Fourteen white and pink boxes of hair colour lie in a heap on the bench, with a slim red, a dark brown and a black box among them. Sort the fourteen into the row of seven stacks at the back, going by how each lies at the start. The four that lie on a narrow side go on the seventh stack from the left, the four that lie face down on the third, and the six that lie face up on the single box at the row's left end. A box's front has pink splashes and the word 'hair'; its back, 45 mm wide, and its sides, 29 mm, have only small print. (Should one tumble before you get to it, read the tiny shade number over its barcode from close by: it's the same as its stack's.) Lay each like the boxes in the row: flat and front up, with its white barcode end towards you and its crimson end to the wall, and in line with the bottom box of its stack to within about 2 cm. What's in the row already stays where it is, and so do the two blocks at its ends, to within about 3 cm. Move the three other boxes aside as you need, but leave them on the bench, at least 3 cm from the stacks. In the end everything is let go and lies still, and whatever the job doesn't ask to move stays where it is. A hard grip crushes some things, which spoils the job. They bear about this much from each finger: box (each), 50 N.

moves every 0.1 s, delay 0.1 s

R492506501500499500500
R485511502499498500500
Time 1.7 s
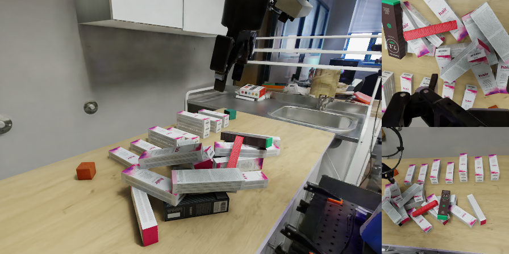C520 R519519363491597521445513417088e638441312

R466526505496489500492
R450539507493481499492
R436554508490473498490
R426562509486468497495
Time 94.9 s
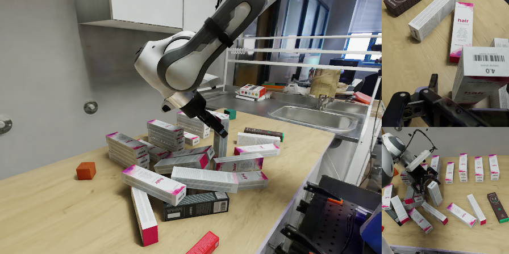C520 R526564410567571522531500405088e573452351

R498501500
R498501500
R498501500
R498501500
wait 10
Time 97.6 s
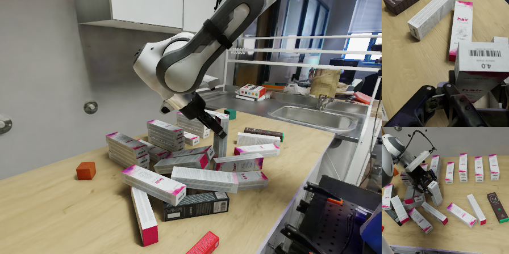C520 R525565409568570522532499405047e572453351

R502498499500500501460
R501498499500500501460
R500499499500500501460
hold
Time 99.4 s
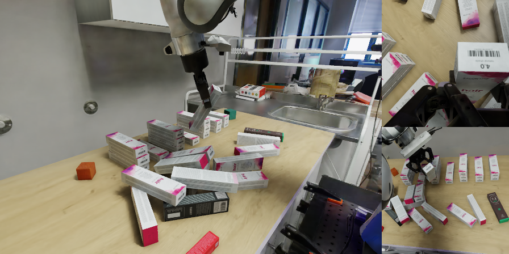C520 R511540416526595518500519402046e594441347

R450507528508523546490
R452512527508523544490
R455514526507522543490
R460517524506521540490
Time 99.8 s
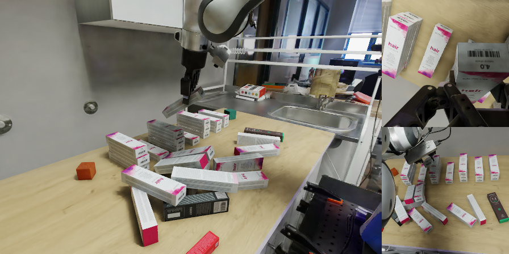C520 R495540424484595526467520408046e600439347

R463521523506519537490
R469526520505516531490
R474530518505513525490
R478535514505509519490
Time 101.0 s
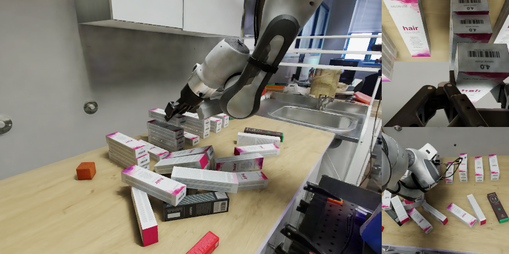C520 R481558432445572543435496424046e578448350

R492499508504498499490
R493500507504498498490
R494501505503498498490
R496502503
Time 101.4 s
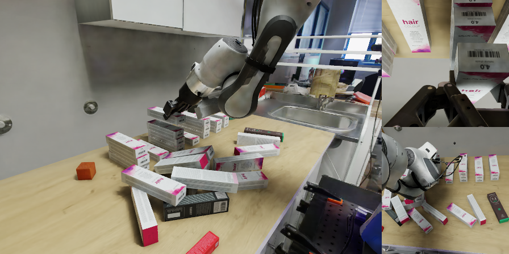C520 R480557433445571544435498424046e577449350

R499502502
hold
R502499500
R502499500
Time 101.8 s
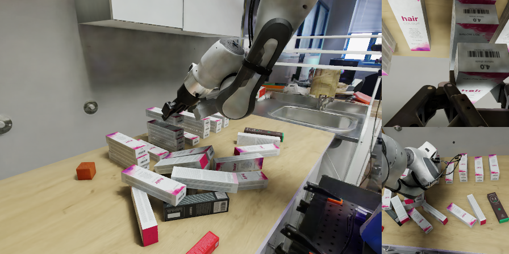C520 R479558434446571545436500423046e576450350

R502498500
R502498500
R502499499
R502499499
R502499499
R502499499
R502499499
R502499499
R502499499
R501500498
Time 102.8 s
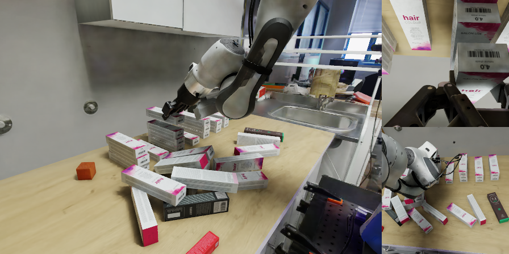C520 R479558434445571545436500423046e576450350

R501501498
R501501497
R501502497
R501501498
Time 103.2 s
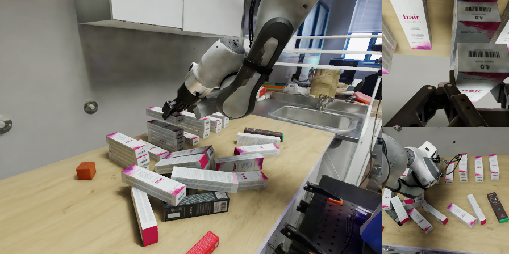C520 R479558434445571545436500423046e576450350

R501501499
hold
hold
hold
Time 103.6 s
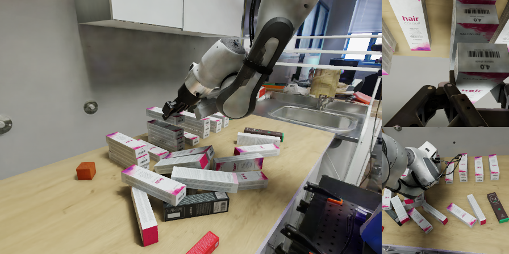C520 R479558434445571545436500423046e576450350

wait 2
R498504502
R495508504
R495512505499501500490
R494516506
R494518507
R493518507
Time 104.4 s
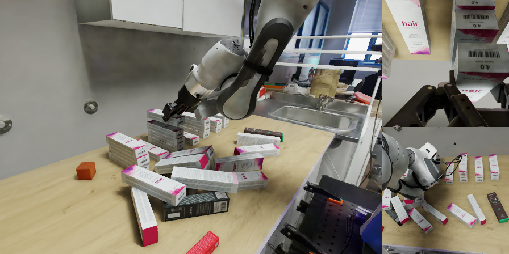C520 R479560433446572544436499423046e576450351

R492515507
R490512507
R489507507
R489505507
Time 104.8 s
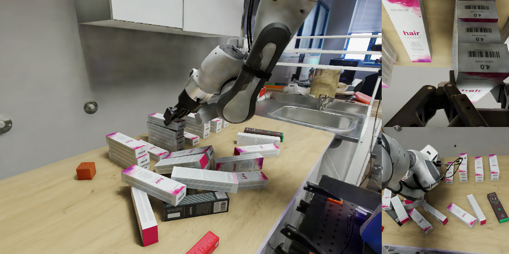C520 R480564433448573543436499423046e575451351

R489503507502500502519
R490503507502500502519
R490503507502500502519
R492504506501500502513
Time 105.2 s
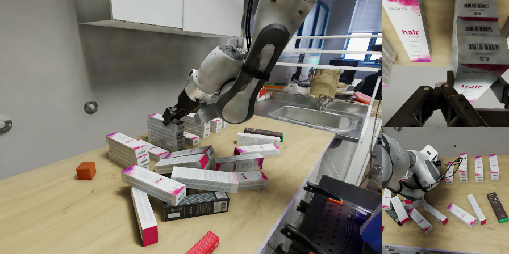C520 R479563434447573544436499423056e574452351

R494505505501500501505
R497504503
R499501502
hold
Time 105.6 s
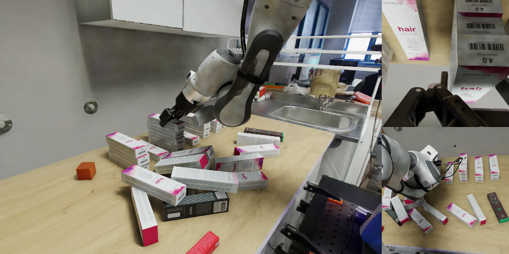C520 R477565435446572544436500423065e571454352

R502498500
R502498499
R502498498
R502499497
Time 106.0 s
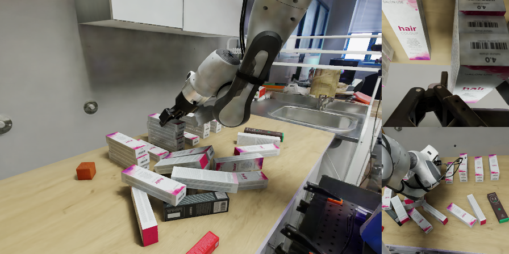C520 R477565436446571545436500423065e571454352

R504492495
R507485493
R513472486
R519461478
R520466458495498494500
R519474441491496488500
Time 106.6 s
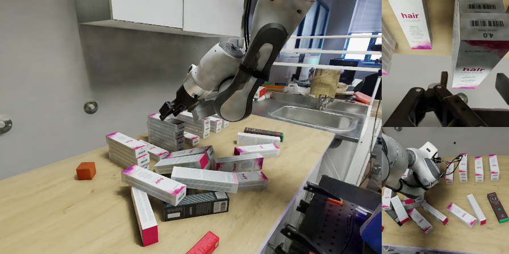C520 R478557435445570546435499424065e575451350

R515486429487494483500
R513492425484492480500
R510497414480490475507
R509499406477488471507
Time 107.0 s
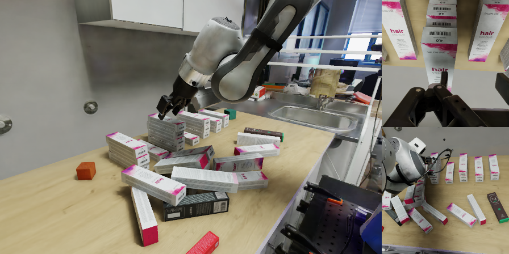C520 R479554418455582535438500422067e588443346

R505501398475486468507
R500502396474485466500
R496507398480487473500
R492512401486490480500
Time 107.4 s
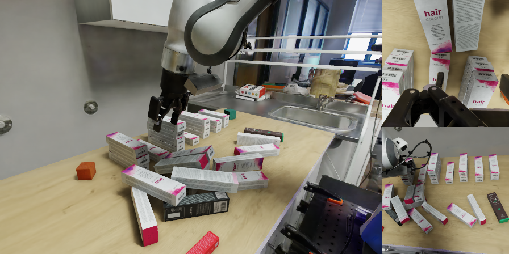C520 R481554388481598509446497416075e593440342

R491521411492494488500
R492527420495497492500
R495527444497499495500
R498524464498500497500
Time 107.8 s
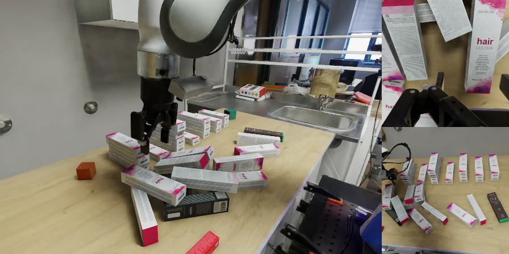C520 R478558361492600500452496412075e589442339

R500516483
R500510493
R501505495
R501503495
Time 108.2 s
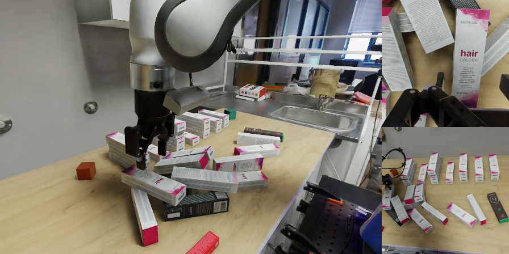C520 R477562356494600500452497412075e586443337

R501503495
R501503495
R501503496
R501503496
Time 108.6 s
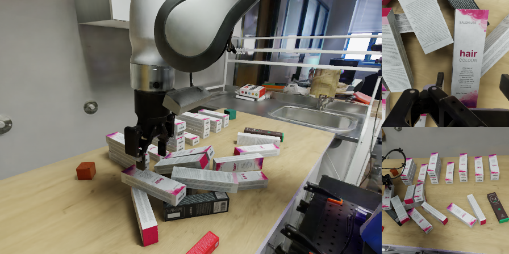C520 R477562355494600499452496412075e586443337

R501503497
R501502498
R501501499
hold
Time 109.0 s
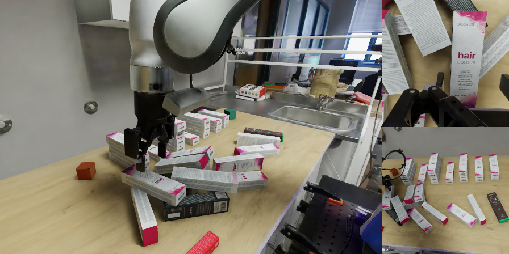C520 R477563355494600499452496413075e585443337

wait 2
R495506503499500500500
R490513506498500500500
R487522508
R486527510498499500500
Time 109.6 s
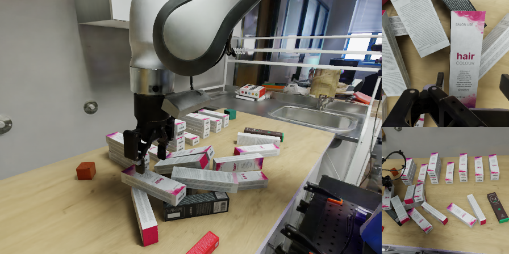C520 R477565354494600498451495413075e584444337

R486529511
R488528509
R489524507
R490520505
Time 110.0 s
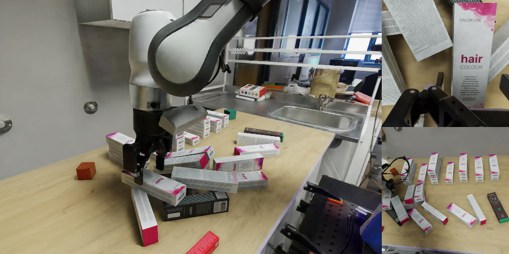C520 R475573356494600497450494414075e579446338

R491514504
R492509504
R492504504499498500460
R493501504499498500460
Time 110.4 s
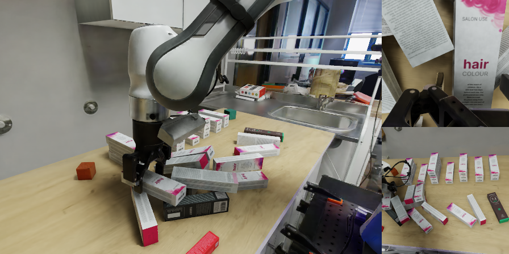C520 R475578355494600497450494414073e576448338

R493499504499498500460
R493499505499498500460
R494499505499498500460
R494499504500498500460
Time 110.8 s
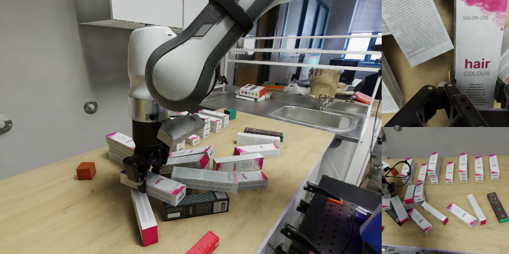C520 R474578356494600497450494413046e575448338

R495499504500499500460
R496500502500499500460
R498500501
hold
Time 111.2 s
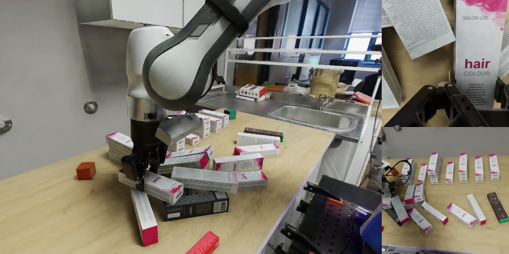C520 R473578357493600496451493413045e575449338

hold
R502500500
R502493500
R502487500
R502471500
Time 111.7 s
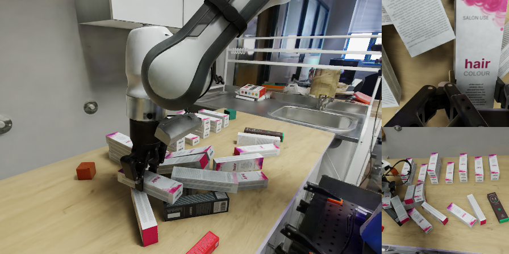C520 R472578357493600496452493413045e575449338

R503456500
R499448509
R495445519501502500490
R483454542502504498490
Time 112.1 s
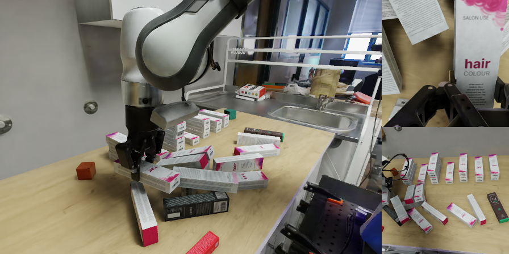C520 R470569357493600495452492413045e577448339

R473464562503506497490
R463476577504508496490
R455487584504509495490
R450497585505509495490
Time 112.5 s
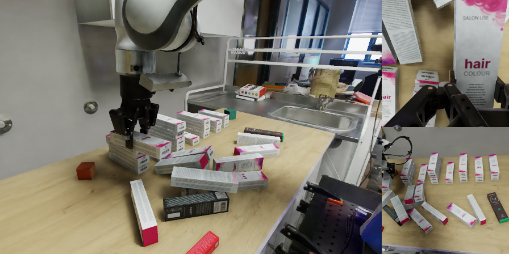C520 R464556372494600495446492416045e575449343

R446502583505508495490
R449508572504507495490
R453512563504505496490
R464515544503503497490
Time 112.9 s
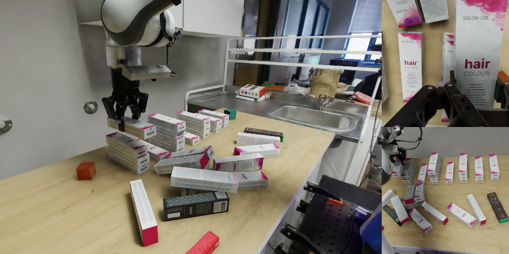C520 R452555395498600497439496421045e562461351

R472516528503502498490
R481511514
R487504506
R491498502
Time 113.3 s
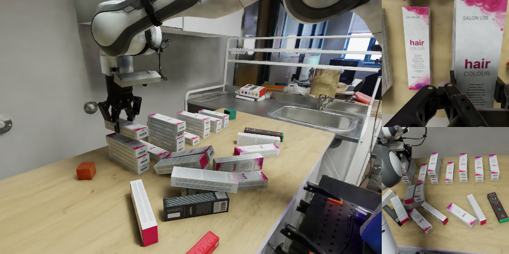C520 R446561404500600498437499422045e554473356

R495495501
R497495501
R498497501
hold
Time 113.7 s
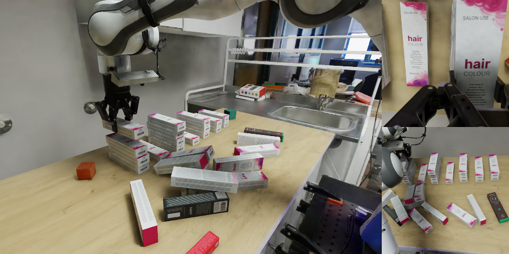C520 R444560404500600498437499422045e553475356

hold
hold
hold
hold
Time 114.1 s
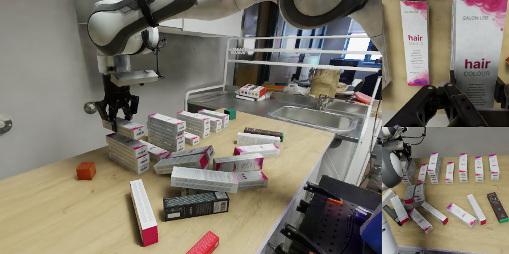C520 R444560404500600499437499423045e553475356

hold
hold
hold
hold
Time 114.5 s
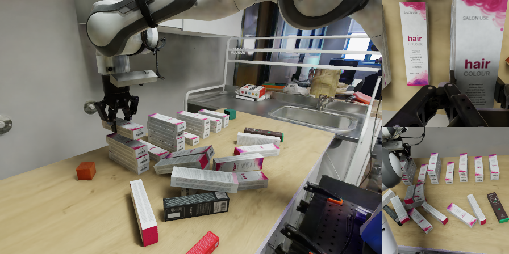C520 R444560404500600500436500423045e552475356

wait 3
R502504499
R503509497499501500490
R503514497
R504518496
R503520497
R501519497
R500515496
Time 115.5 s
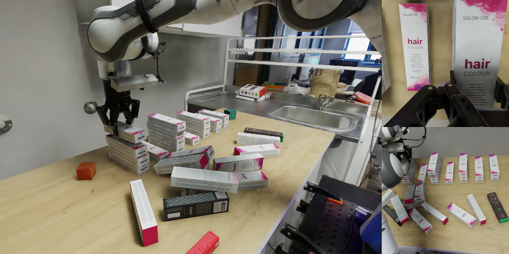C520 R445564404502600499436501423045e552476356

R500512496
R500508496
R500505496
R500504496499501501520
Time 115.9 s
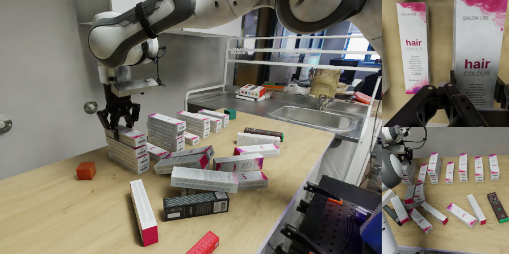C520 R445567404502600499436501423045e551477356

R500504496499501501520
R500504496499501501520
R500504496499500501513
R500503496499500501505
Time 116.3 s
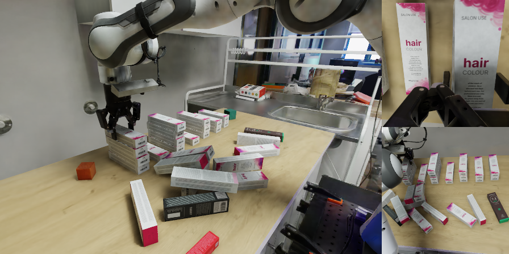C520 R445567404502600499436501424063e551477356

R501503497
R501501498
R502500499
R502498499
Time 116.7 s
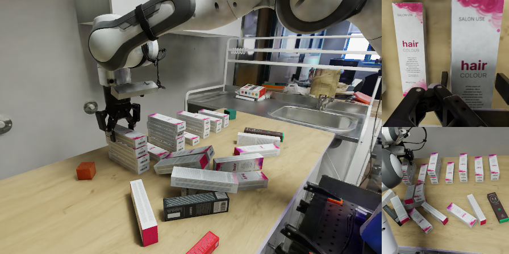C520 R444568403501600499436500423065e551477356

R502497499
R501497499
R501497499
R501491499
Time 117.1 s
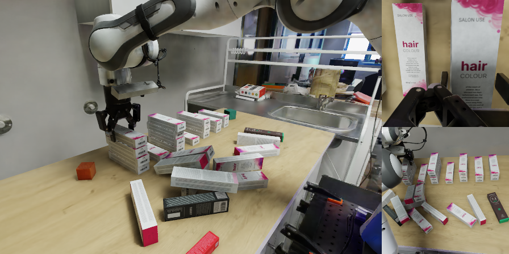C520 R445568403501600499436500423065e552476356

R501486500
R503473498
R505462496
R519462480498495494500
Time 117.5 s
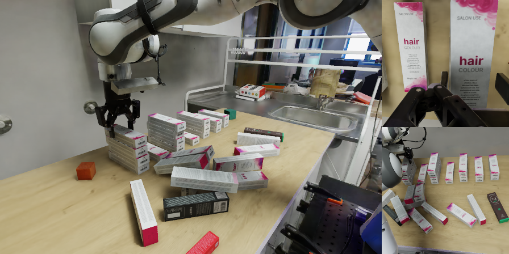C520 R444564403499600499436499424065e553474355

R532467466496491489500
R549480449494483479500
R562491439492475472500
R569501434492470467495
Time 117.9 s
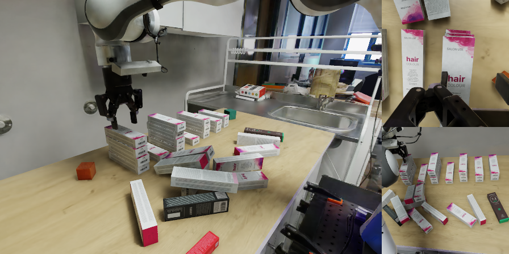C520 R453554392511599492442500418065e556469353

R570506434491468466495
R569513441491468467500
R567516449492469468500
R559522465494475474500
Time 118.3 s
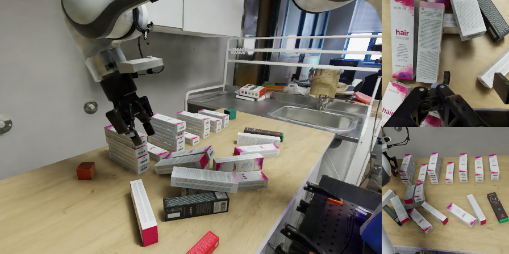C520 R473555369545589489470504405060e555468348

R552527477496480479500
R539525491498487487500
R530521501499491492500
R518511507500495496500
